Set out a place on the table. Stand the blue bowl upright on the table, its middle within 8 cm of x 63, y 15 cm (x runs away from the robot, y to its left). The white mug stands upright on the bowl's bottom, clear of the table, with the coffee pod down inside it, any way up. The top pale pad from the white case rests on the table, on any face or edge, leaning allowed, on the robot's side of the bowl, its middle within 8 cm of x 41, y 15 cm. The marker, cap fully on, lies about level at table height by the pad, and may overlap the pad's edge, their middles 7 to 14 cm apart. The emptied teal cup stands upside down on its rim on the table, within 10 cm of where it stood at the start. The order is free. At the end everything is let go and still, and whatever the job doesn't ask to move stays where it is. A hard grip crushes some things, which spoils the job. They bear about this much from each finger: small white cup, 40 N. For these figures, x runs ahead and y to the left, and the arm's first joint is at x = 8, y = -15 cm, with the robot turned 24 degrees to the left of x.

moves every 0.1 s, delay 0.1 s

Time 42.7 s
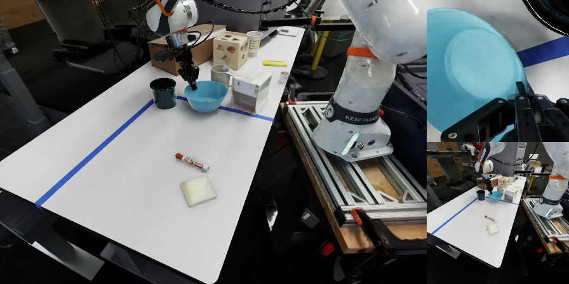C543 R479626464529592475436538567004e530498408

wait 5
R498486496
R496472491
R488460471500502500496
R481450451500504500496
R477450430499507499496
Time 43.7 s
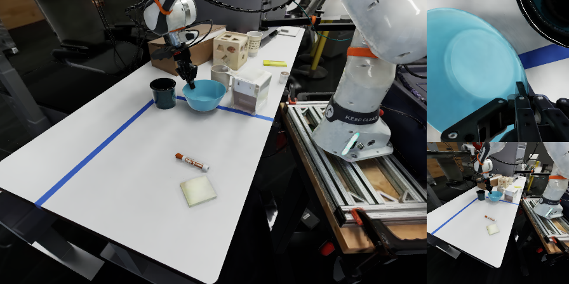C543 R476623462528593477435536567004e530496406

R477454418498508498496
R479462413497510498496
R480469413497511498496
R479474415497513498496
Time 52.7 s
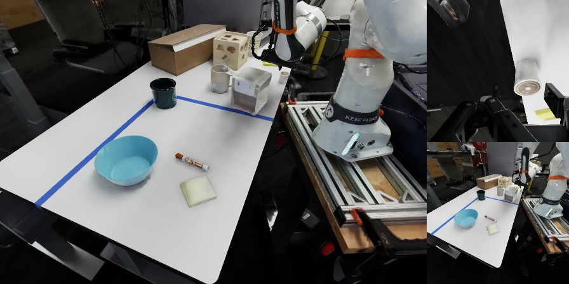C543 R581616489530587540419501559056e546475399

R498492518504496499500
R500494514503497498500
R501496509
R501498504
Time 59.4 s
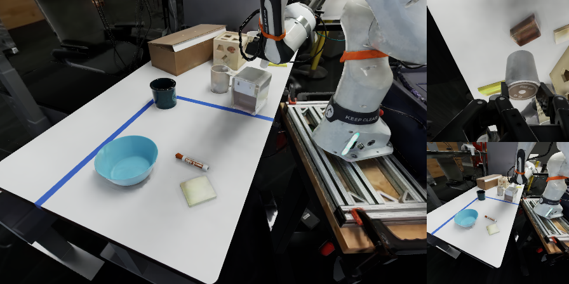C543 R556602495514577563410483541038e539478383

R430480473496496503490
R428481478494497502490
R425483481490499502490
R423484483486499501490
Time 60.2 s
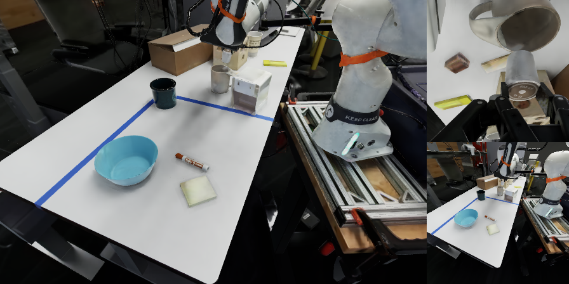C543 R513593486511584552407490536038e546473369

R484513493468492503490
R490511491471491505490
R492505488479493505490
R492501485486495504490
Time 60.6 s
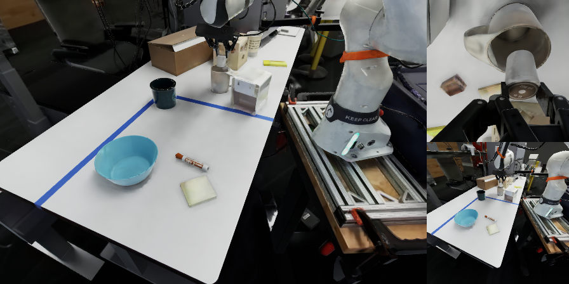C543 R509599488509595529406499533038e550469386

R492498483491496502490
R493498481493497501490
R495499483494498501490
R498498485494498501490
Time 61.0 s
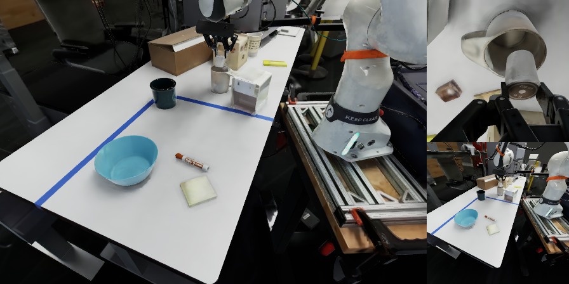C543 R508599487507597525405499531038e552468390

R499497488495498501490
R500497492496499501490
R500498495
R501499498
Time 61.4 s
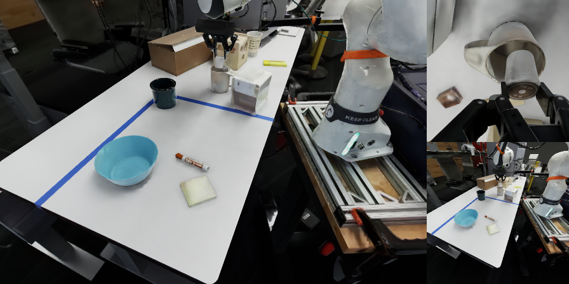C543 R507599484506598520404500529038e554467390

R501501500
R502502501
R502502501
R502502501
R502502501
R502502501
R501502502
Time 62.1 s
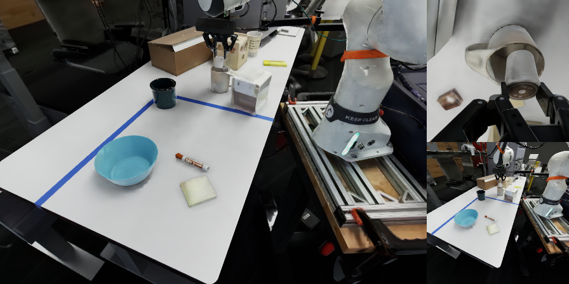C543 R507598483505598519404499529038e555467390

R501501502
R500501502
R500501502
R500504503
R500507503
R499514503
R498520503
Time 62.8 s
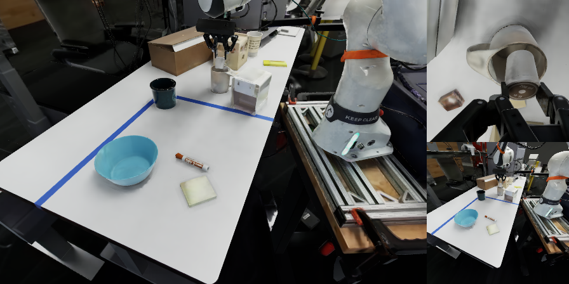C543 R508599483506598519405500530038e554467390

R497525504
R497529506
R497530506
R497531506
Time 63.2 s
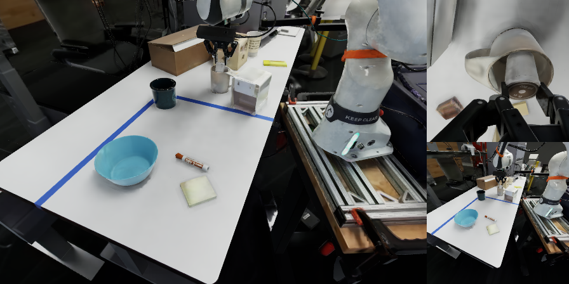C543 R508606483506598518405500530038e550470392

R496528507
R495525507
R494520507
R493517507
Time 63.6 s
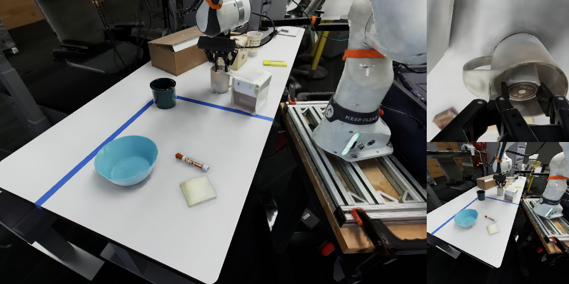C543 R508614482506598518405501531038e545474394

R493513507
R493509507
R494506507
R494503506
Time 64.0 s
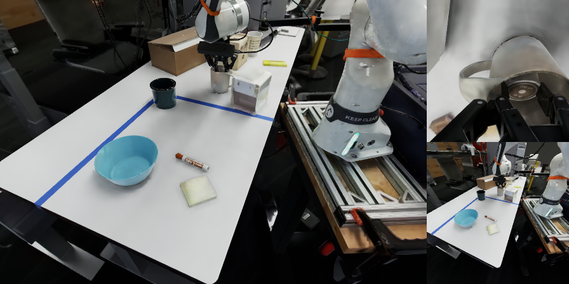C543 R508618483507598518405501530038e543476395

R494502506
R494501505
R494501505502499501514
R495501504
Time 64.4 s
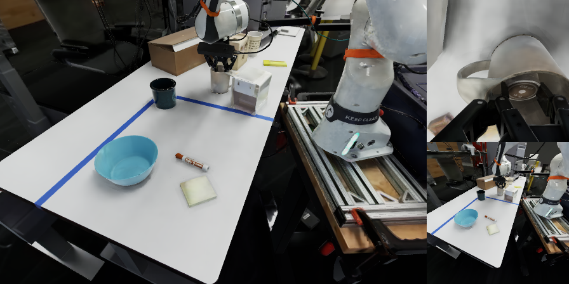C543 R508618483506598519405500530038e543477395

R497501503
R498501502501499500496
R499500501500500500491
R499500501500500500492
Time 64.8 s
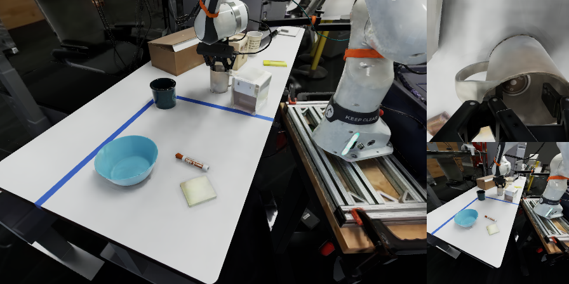C543 R507618484506598520404500529046e542477396

hold
hold
hold
hold
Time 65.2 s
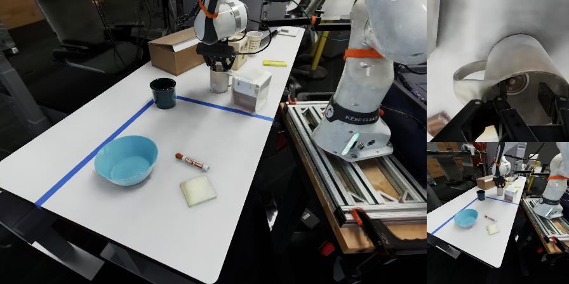C543 R507619484506598520404500529042e542477396

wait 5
R501493499500500500493
R501486499500500500493
R501472499500500500495
R501459498
R499453494
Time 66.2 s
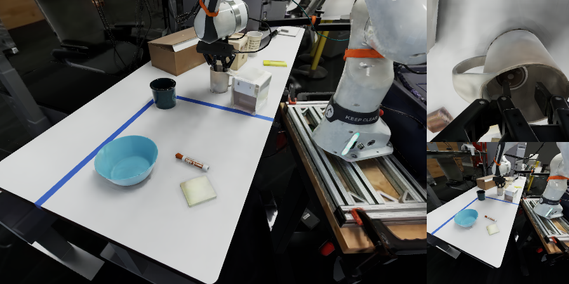C543 R507616486506598521404499529035e543476395

R497453490497501500500
R488464488494501501500
R480476488492501501500
R476487490492501501500
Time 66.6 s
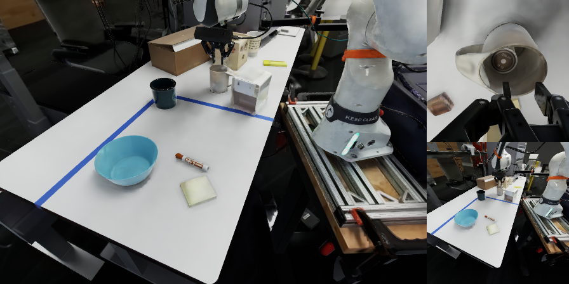C543 R504605486504598519404499528035e548472392

R475495493493500500500
R482499495494501500500
R491501498496501500500
R498502500
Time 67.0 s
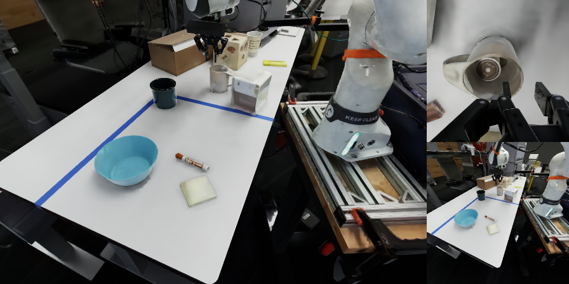C543 R497602484503599513404499528035e549471393

R501502500
R501502499
R500502498
hold
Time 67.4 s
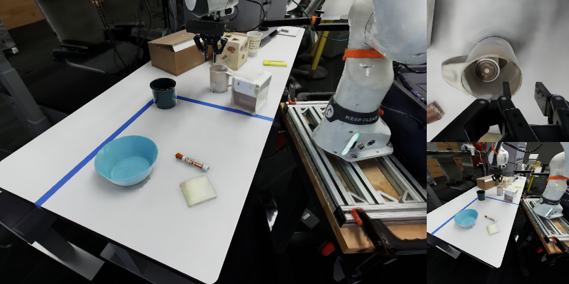C543 R497603484503599512404499528035e548472394

hold
hold
hold
hold
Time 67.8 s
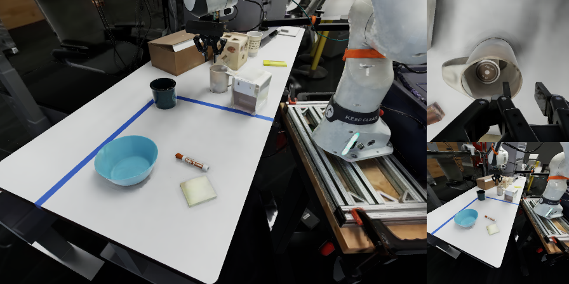C543 R497603484503599512404500528035e548472394

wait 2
R499504501
R499509502500499500500
R498518503500498500500
R498523505
R498521506502498500500
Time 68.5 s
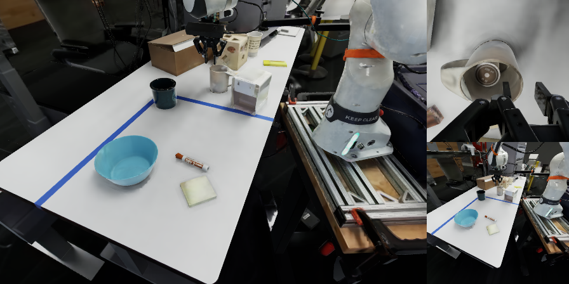C543 R497606483503599510404500528035e546473395

R498519508503498500500
R497516508503498500500
R497514508503498501500
R497512508503498501500
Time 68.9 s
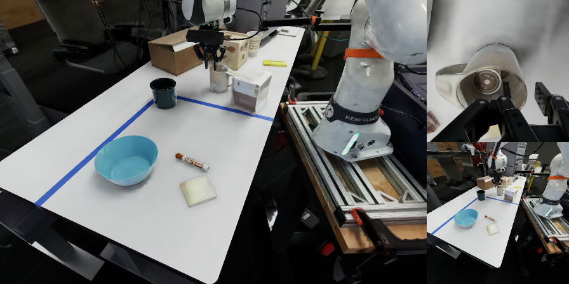C543 R497611483504599509403502526035e543476397

R497508507503499501500
R498508507503499501500
R497508507503499501500
R498508507504499502500
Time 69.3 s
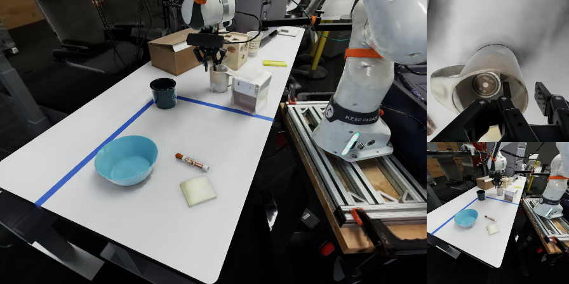C543 R496614484505600509403502525035e542478398

R498506507504500501500
R498505506503500501500
R498502505503500501500
R498501505503500502500
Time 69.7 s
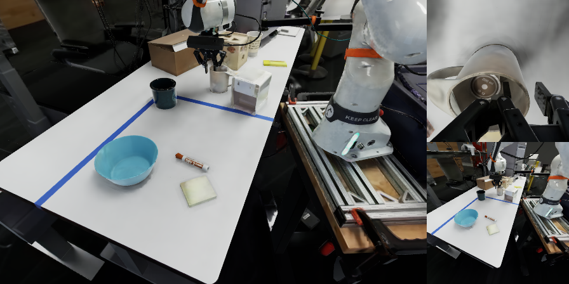C543 R496616484505599509403502525035e541479398

R498500505503500502465
R498500505503500501465
R500500504503500501468
R500500502502500500478
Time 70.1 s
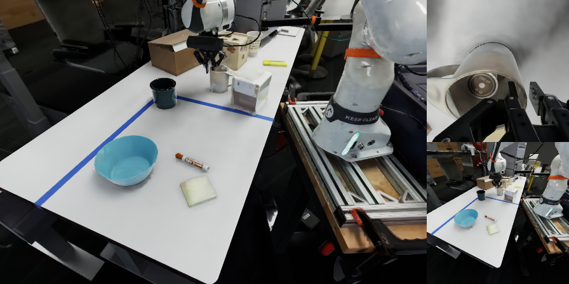C543 R496616485504599511403501525017e540480399

R501500500501500500487
R501500499501500500493
R501500499501500500493
R501500499501500500493
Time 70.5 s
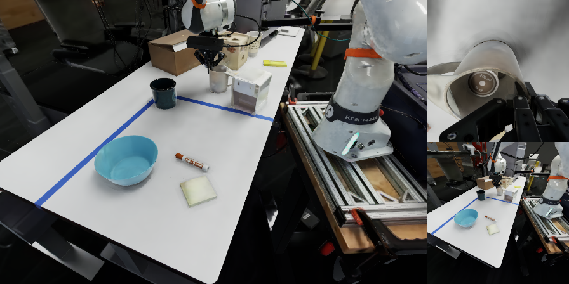C543 R496616486503599512403500525007e540480399

R502500499
R502500498
R502500498
R502500498
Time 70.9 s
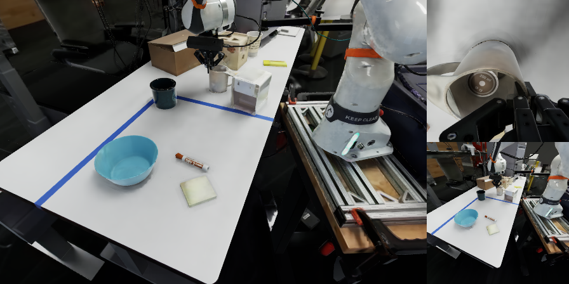C543 R496616486503599512403500525007e540480399

R502500498
R502500498
R502500498
R502500498
R502500499
R502500499
R502500499
R502500499
R502500499
R502500499
R502500499
R502501499
R501501499
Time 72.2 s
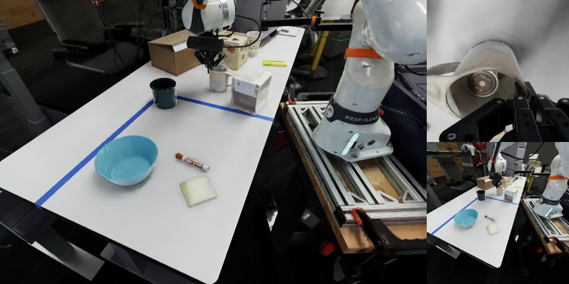C543 R496616486503599513403500525007e540479398

R498487493
R494474486
R482464466499502500493
R468456449498503502493
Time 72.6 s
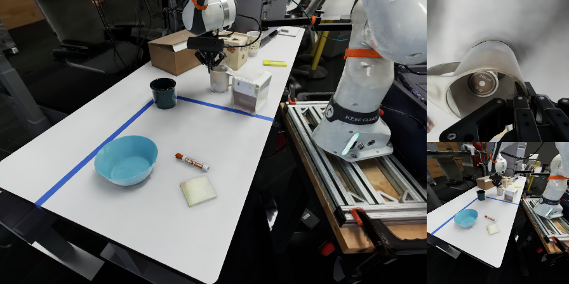C543 R496615484505599514403502525007e541478396

R457458434498504503493
R453463426498504503493
R455469425498505503493
R456473427498505503493
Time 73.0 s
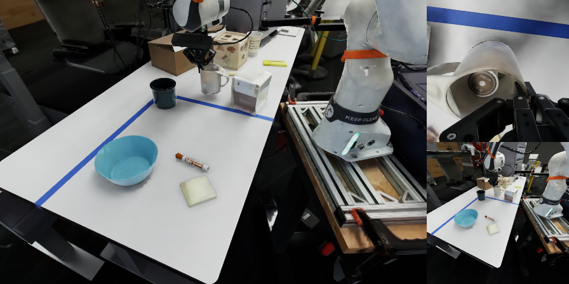C543 R485607465506599514404502528007e545473386

R457474430498506502493
R457473431499506502493
R456472432499507502493
R453471432499507502493
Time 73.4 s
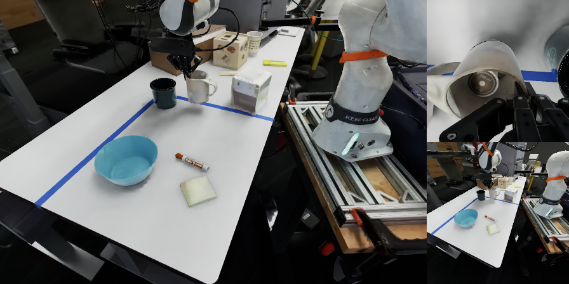C543 R474604442506599513406501533007e548470378

R451469433499508502493
R450468433499508502493
R449469433499508502493
R449471431499508501493
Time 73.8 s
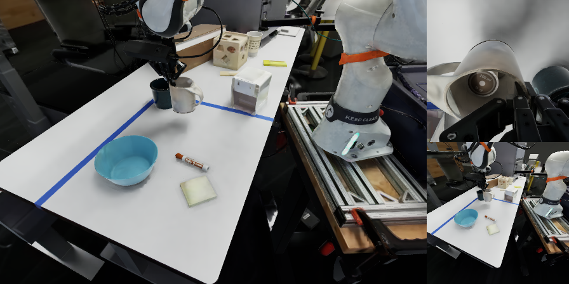C543 R463599421506599513408500540007e549470371

R448476430499509501493
R447481430500509500493
R446489430500510500493
R445496428500510500493
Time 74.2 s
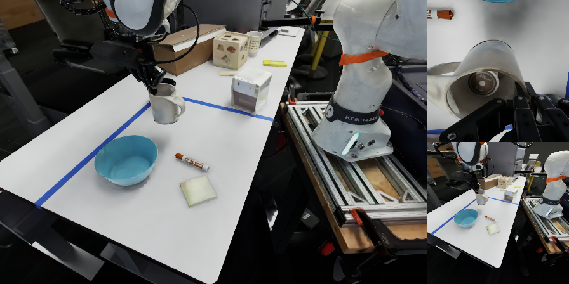C543 R452594399506599512412500548007e549471365

R444502428500510500493
R444505427499510500493
R449506435499510501493
R454504443499509501493
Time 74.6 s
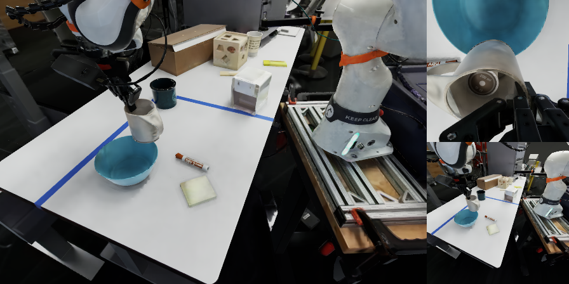C543 R441595379508599513417499556007e543478357

R465501462498506500493
R474497477497503500493
R481494487497502500493
R485492491496501500493
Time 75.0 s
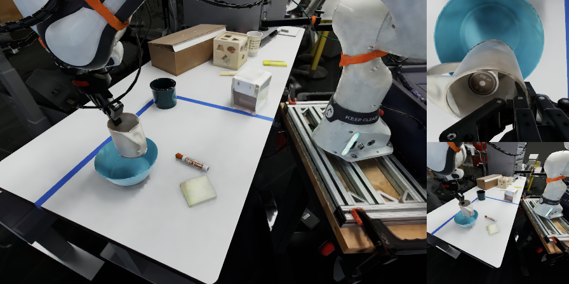C543 R434598369508599514421498561007e539484352

R486491492496501500493
R487491492496501501493
R487492493496500501493
R489494494
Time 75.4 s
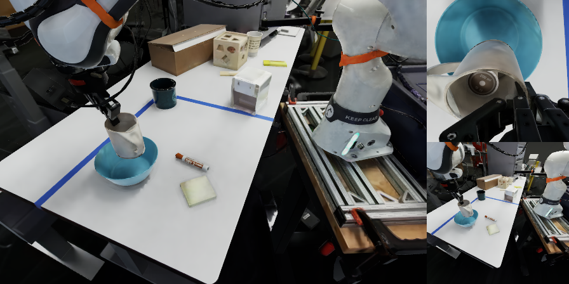C543 R433597368509599513422499563007e538485352

R493497495
R496499496
R499501498
hold
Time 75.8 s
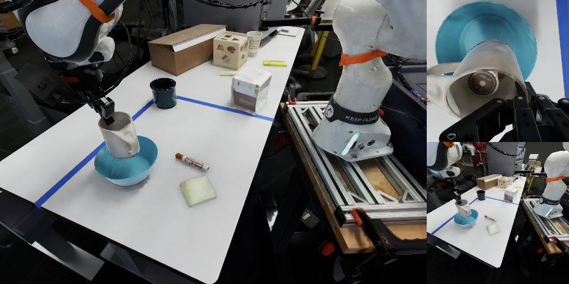C543 R430596367508599511422499562007e537486353

hold
hold
hold
hold
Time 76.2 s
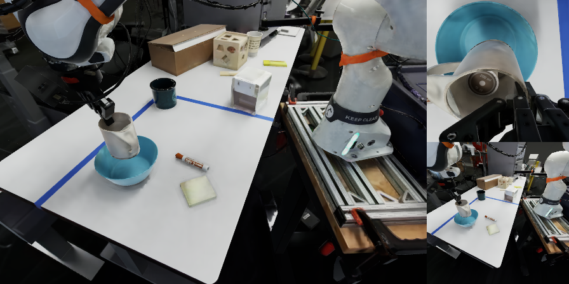C543 R430596367508599511421500562007e536486353

hold
R501503499
R501507499
R501516498
R502524498
R501532499
R499536500
R498536501
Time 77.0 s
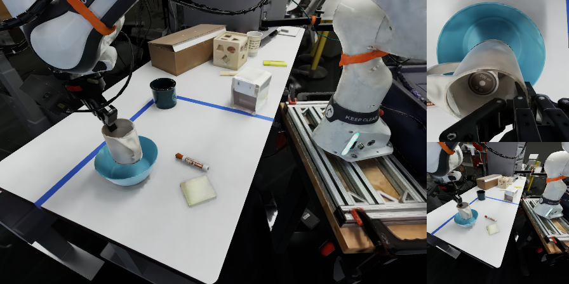C543 R432602366510599510421502562007e535488352

R498534502
R498529502
R497525502
R497519502
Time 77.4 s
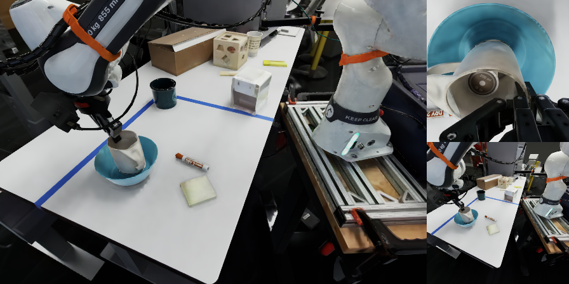C543 R432611366510599510421502562007e532492351

R497514501
R497509501
R497506501
R496503501
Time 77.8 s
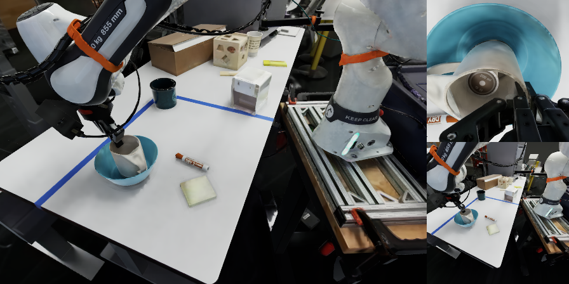C543 R432615366510599510421502562007e531494351

R496503502
R497502502501500503529
R497502502501500503529
R498503501501500502527
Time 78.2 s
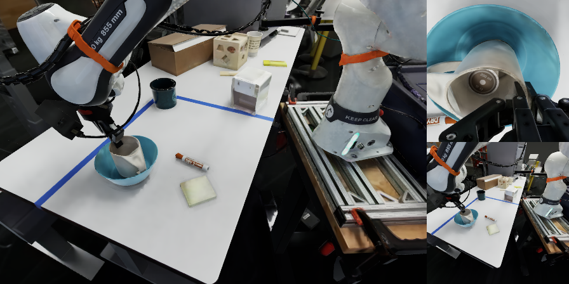C543 R431615366509599510421501562012e531494351

R501503501501500501518
R502503501500500500509
R502502500
R502501500
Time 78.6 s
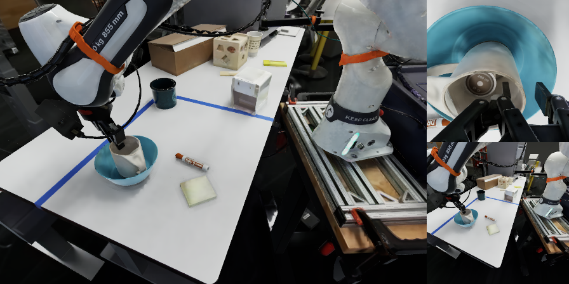C543 R431616366508599511421500562035e531494351

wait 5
R500484500
R499469501499500501500
R504454518494498503500
R510442535490497504500
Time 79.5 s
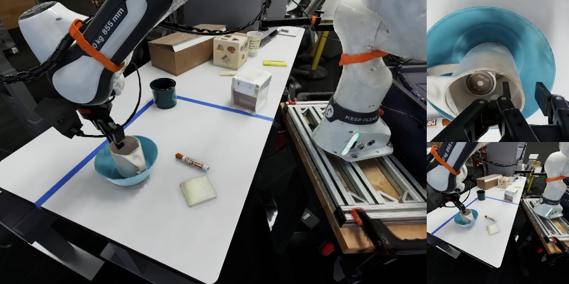C543 R430613366507599510421499562035e532492352

R521451559485496506500
R529465574480496507500
R534481581478495509500
R535492581477494510500
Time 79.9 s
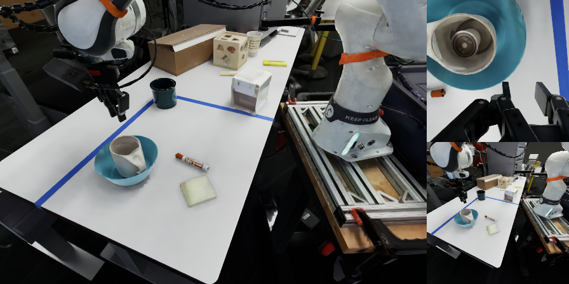C543 R432601383500600497419502558035e537483363

R532496577477493511500
R528496574477493511500
R523494573478492512500
R521493572478491511500
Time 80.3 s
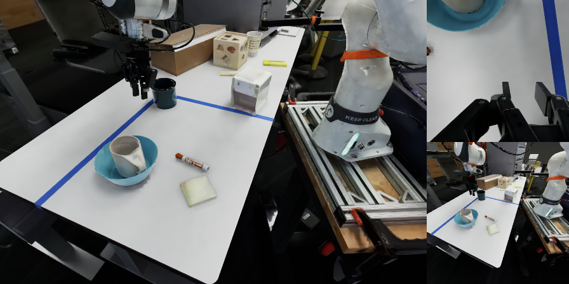C543 R441601411490596475415505552035e539477381

R518492572479490511506
R513492574479489511506
R510500576481488510507
R508509578483488508500
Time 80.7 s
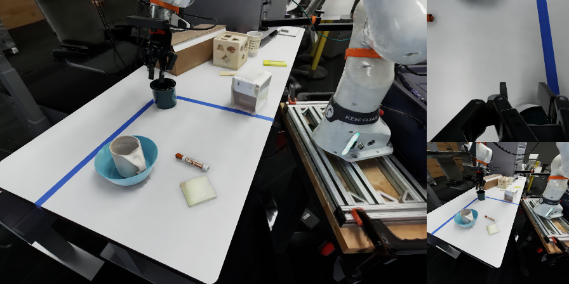C543 R449598434482587455410504544042e540480397

R506522578486488506500
R505531578488488505500
R504538572490489504500
R504541568492490503500
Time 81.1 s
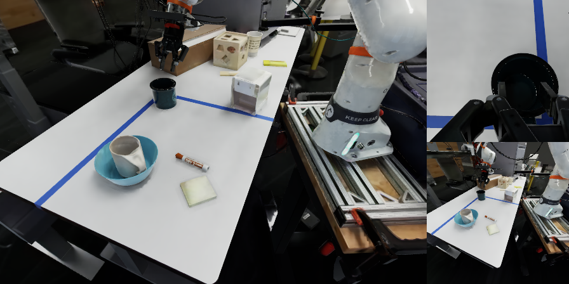C543 R455602458479579443406501535044e538492415

R503537557494492501500
R501531547495493500500
R499520529496495499500
R497512516498496498500
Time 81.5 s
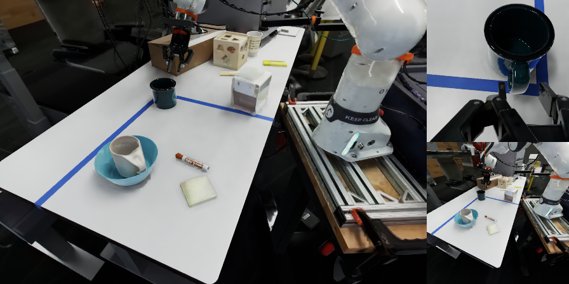C543 R457612475479575438405498530044e537511429

R497505506498497498500
R498501501499497497500
R500499499498498497500
R503500500498499496500
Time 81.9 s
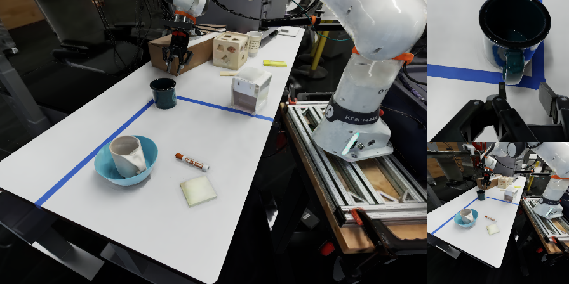C543 R456614478480575437404497527044e537518433

R504501501499499496500
R503501503
R501500503
hold
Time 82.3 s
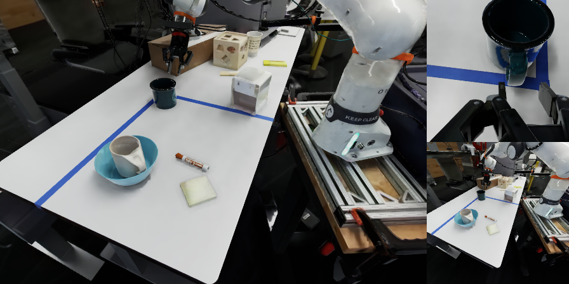C543 R456614478482574435404500526044e537520434

hold
hold
hold
hold
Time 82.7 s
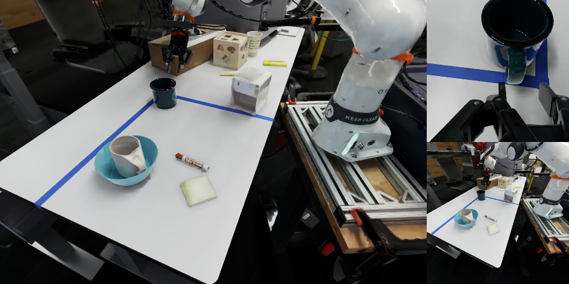C543 R456614478483575436403501526044e537521434

hold
R500503496
R500507494
R499515488500501501500
R498521484
R495528481501502501500
R494530480
